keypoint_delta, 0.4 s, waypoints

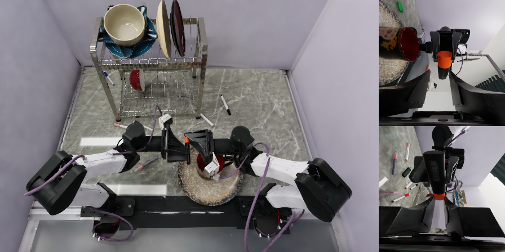R 8 730 375, -100 2 -4, -2 -100 2, 25. L 2 740 328, 100 3 2, 3 -100 4, 54. Camera 956, 2 86 51, 100 -2 0

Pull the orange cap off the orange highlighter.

R503500503499476509499526508 L500495498499548490502440495
